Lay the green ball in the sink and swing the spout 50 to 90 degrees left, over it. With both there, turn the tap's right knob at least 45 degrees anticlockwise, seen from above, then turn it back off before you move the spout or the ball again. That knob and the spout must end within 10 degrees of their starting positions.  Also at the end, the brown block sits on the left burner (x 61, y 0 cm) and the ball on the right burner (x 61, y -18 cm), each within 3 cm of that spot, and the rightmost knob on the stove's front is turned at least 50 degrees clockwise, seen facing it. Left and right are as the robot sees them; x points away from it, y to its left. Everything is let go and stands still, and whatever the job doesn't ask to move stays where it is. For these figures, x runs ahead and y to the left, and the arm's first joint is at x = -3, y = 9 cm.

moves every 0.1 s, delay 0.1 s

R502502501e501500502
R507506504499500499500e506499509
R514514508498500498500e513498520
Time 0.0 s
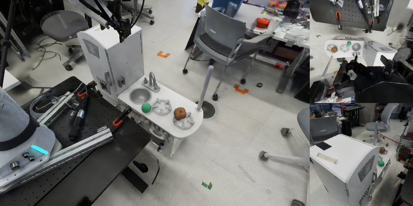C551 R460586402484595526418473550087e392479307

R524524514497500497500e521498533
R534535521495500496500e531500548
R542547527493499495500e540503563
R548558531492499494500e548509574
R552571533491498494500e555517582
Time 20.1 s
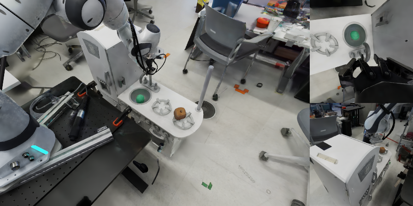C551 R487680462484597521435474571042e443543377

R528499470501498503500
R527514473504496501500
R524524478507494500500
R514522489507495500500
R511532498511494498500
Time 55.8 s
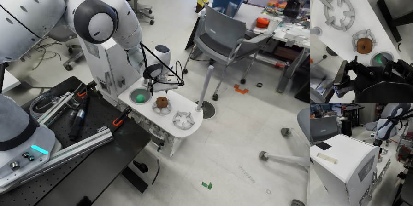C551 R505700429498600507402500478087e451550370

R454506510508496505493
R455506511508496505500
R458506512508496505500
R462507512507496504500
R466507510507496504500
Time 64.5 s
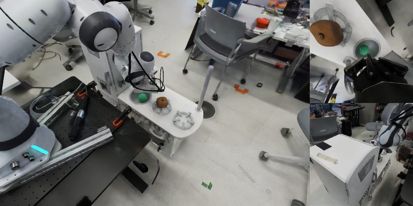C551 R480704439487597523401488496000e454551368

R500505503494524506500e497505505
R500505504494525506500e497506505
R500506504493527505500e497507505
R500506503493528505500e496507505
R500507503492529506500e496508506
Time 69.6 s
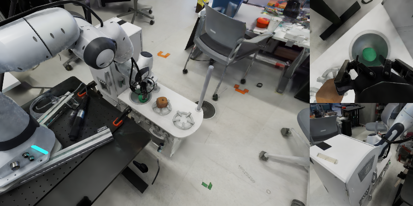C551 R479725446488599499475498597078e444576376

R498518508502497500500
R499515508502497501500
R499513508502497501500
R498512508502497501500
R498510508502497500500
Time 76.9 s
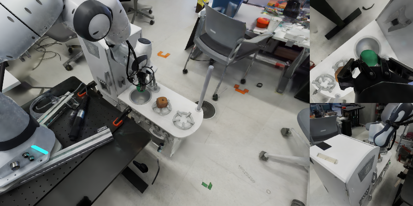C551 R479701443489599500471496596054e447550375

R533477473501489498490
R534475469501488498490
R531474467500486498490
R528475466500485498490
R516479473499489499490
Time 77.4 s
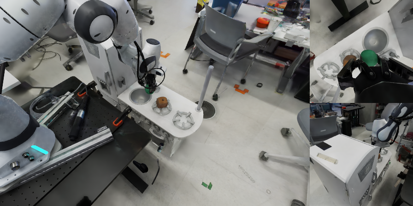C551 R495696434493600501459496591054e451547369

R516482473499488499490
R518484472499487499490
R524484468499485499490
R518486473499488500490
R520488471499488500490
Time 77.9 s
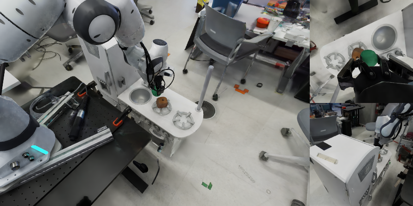C551 R506693426496600501448497586054e455545364

R522489472499487500490
R526490470499485500490
R520491477499488500490
R524492477499487500490
R527493477499486500490
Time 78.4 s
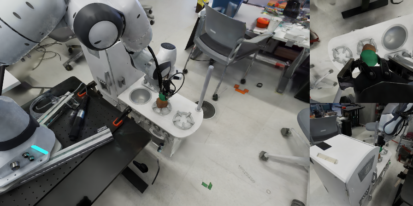C551 R516692417499600500438499578054e459544357

R531495475499484500490
R524496481500487500490
R526502481500487500490
R528507481500486501490
R532511479500485501490
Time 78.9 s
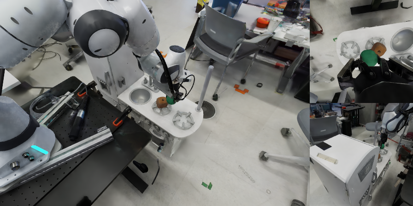C551 R528690408500600500427500569054e463546352

R525510485500488501490
R527514484500488501490
R528518484500486501490
R532520483500485501490
R531528484500486501490
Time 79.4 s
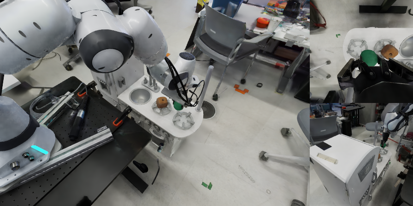C551 R539695399501600499418501558054e466553347

R530535485500487501490
R521530493500490501490
R514536499501493501490
R509540503501495500490
R507537505501496500490
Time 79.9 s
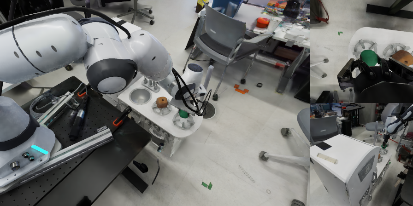C551 R546706393500600499414500551054e468567344

R506534504500497500490
R505522505500497500490
R505511507500496500490
R504504508500496500527
R503500508500496500527
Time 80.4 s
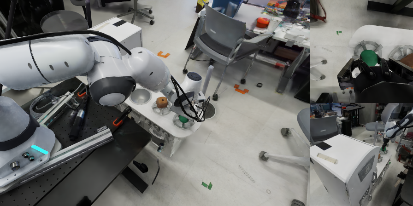C551 R547714393500600500414500551053e466578344

R501499507500496501527
R499500507500496501519
R499500506500497501511
R499501505
R499501503
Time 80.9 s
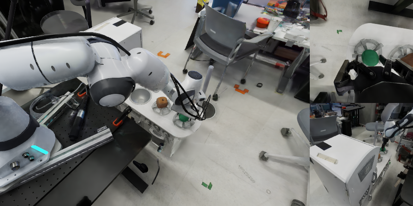C551 R548714394500600499412501548080e465579345

hold
hold
hold
hold
hold
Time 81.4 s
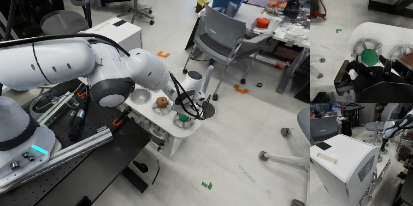C551 R547714395500600500412500548080e465579345

hold
R499487497
R498475497
R489457491500500500481
R478443484500500500481
R473449480499501500460
R470460478498501501468
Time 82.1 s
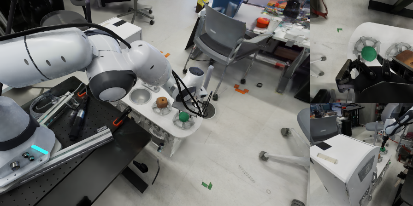C551 R548705395501600501412500547058e467570344

R470473479498502501477
R472482482499502500486
R475487485499502499495
R478488486
R481487487
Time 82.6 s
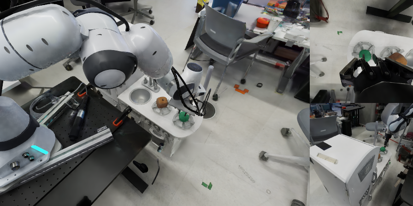C551 R542700391499600500412499547035e469557342

R484487489
R487487490
R489489492
R491490492
R492491493
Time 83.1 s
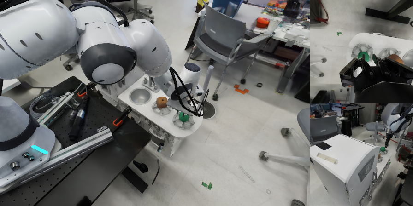C551 R539698390498600500412499547035e469553341

R493491493
R493492493
R490494493
R487498494
R485503495
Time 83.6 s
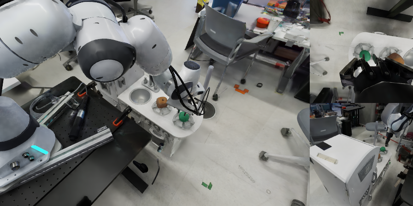C551 R541695389502600500413501549035e468551341

R488506497
R493506499
R498504500
R502502501
R503501501
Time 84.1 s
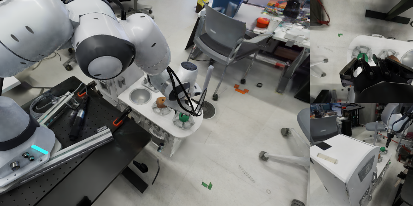C551 R537696388500600499413500549035e468549340

R503501501
R503501501
R503501501
R503501501
R503501501
R503501501
R502501501
R501502501
R500502501
R500502501
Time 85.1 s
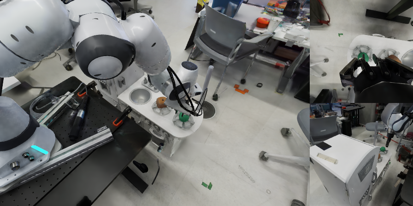C551 R538696388501600500413501549035e468549340

R500503501
R499503501e500503500
R497504501501499502500e500503501
R494506502e500503503
R490508503502500504500e499503505
R487510504503500505500e498503507
R484511504504500506500e497503510
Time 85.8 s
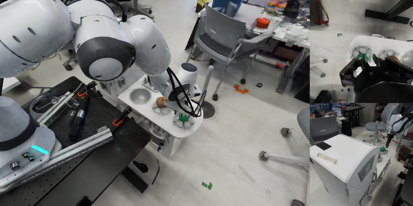C551 R535698388498600501413498549035e468551341

R482513504504500506500e496503512
R480514503505500506500e495503514
R479515502506500505500e495503515
R478516500506500505500e494503516
R478516498506501504500e494502516
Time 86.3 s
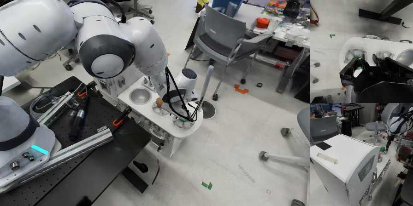C551 R529704389490599507414488550035e467553345

R479516495506502503500e493501517
R480516493506502502500e493501517
R481515490506503500500e492500517
R482514488505503499500e492500517
R484513485504503498500e491499517
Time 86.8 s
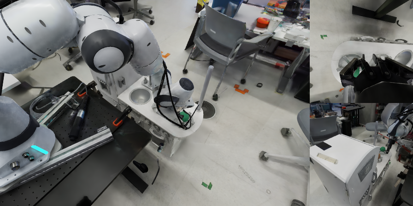C551 R522711388486598515417480552035e465556351

R485512482503504497500e491499517
R488511479503504496500e490499517
R489510477502504495500e490499517
R491508475501504494500e490499516
R492507474500504493500e490499516
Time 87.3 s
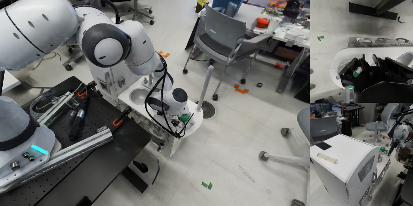C551 R518716383490597521419480555035e461558357

R493505473499504493500e491498515
R494504473498504492500e491498514
R495502473498504492500e491498513
R495501473497504493500e492497512
R496499473497504493500e493497510
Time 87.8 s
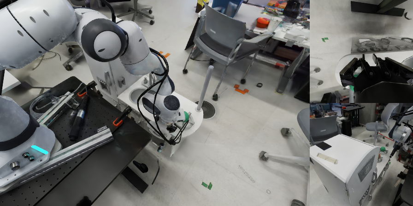C551 R516719377498598522420486558035e459559362

R496498475497504494500e493496509
R496498477497503494500e494496507
R497497480497502495500e495496506
R497497482497502496500e497496504
R497496485497502497500e498495503
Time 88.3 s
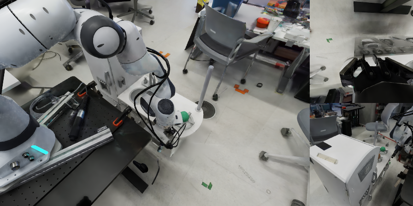C551 R516720373504598521421490560035e457560364

R497496486497502498500
R497496487497502499500
R497496488497502499500
R496496488497502499500
R496496490
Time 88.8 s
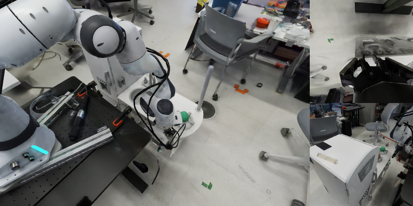C551 R516720371505598519421492561035e456560365

R497496494
R498496498
R500495500
R500495501
R501496501
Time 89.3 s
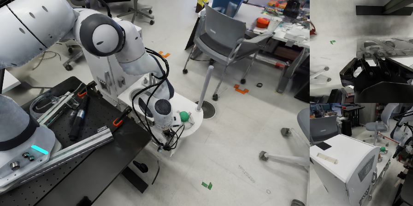C551 R515720369506598517422494562035e456560366

R500497501
hold
hold
hold
hold
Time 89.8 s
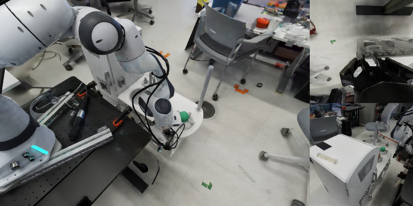C551 R515719369506598517422494562035e456559366

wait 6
R501509503
R502516504
R503528505
R505538506
R507543506
R507537504
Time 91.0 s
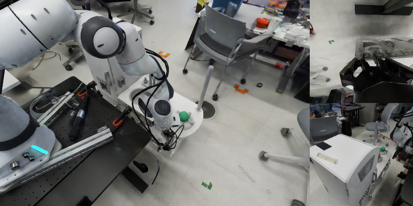C551 R514724371505598518421492561035e456563365

R508534504
R509529505
R510526506
R509524505
R508523504
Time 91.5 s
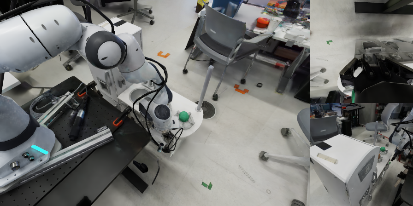C551 R515732372505598519421493561035e456571365

R507520503
R507519502e500522493
R506519502e501522492
R507519502
R507517501
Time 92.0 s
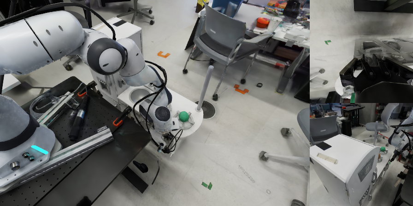C551 R515735373504598520421491561035e456575364

R507514500
R506512500
R505510500
R505510499
R505510499
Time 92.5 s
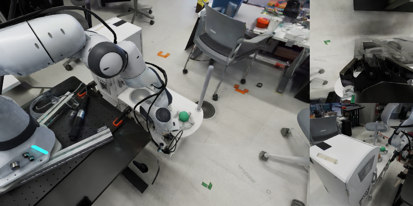C551 R516737373505598520421492561035e456577363

R504509499
R502507499
R502504500500501499465
R501501500500500499465
R501499501500500500469
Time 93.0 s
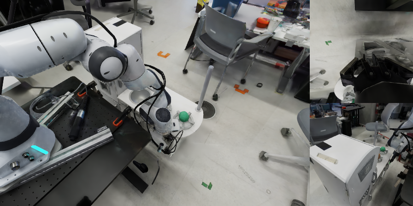C551 R516739373506598518421494562023e455580362

R501498501501500500478
R500498500501500500487
R501497500501500500495
R501497500
R501497500
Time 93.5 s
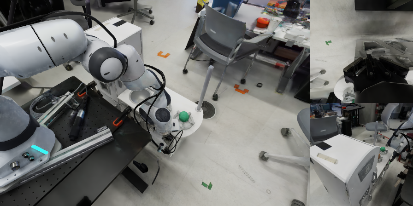C551 R516740373506598518422493562005e456580361

R501497500
R501497500
R501497500
R501497500
R500497500502500503496
R500497500504500505496
R500497501508500510496
R499497501511500514496
R499497501513500517496
R499497501513500517496
R499497501513500518496
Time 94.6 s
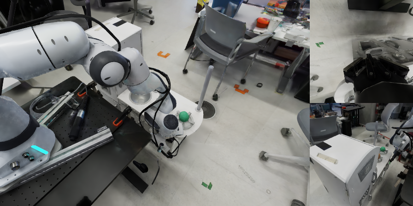C551 R516740374491595531424474560005e459581355

R500497501513499518496
R500496501512499518496
R500496501512499518496
R500497501510499516496e504527465
R501497500508499514496e501527467
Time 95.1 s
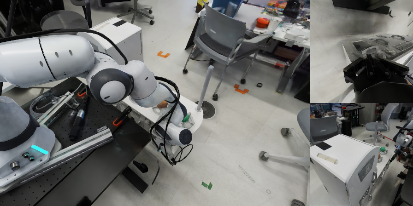C551 R515739374473585546432450553005e463587345

R501497500505499510496
R501497500503499506496
R502497500501499504496
R502497499
R502497499
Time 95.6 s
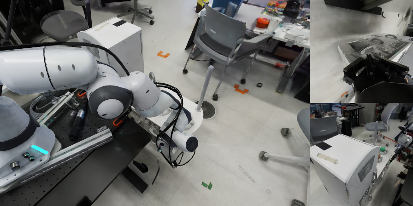C551 R515739374468580551435442550005e463592339

R502498499
R502498499
R502498499
R502498499
R502498499
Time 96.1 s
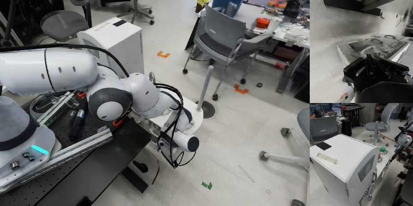C551 R515739374466579550436441550005e463593338

R502498500
R502498499
R502498499
R502498500499500499524
R502498500499500499524
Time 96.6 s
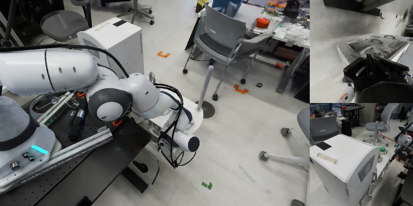C551 R515739374466579550436441550007e463593338

R501498500499500499522
R493502502500500501513
R487505504501500502505
R486505505
R488505504
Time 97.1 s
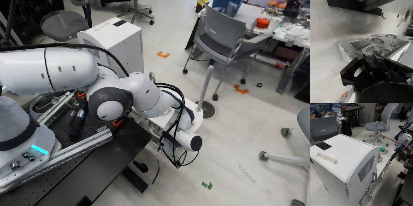C551 R518737374467580550436442550029e463593338

R491504502
R495503500
R499501499
hold
hold
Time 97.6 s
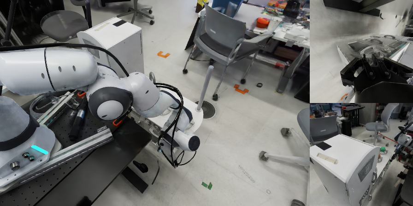C551 R515738374465580550437441550029e463592338

R500500497
R499499494
R500493489500500499508
R502487484500500499508
R510473481498500497511
R516460481496500496506
R515451486489500493521
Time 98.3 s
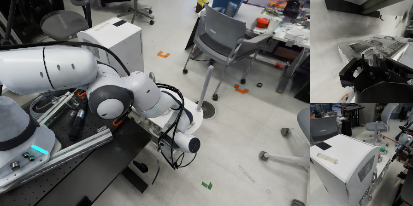C551 R516736370466581548436442551043e464587340

R511447492483499491517
R503446497478498489532e496417550
R496445500475498489523e485420558
R491451498476499491524
R490458493479499493516
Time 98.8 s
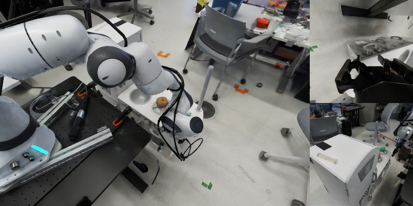C551 R522720370477593529428464560079e464569351

R491470489486500496507
R493481487491501498500
R496489486495501500500
R498492487497501500500
R500493490
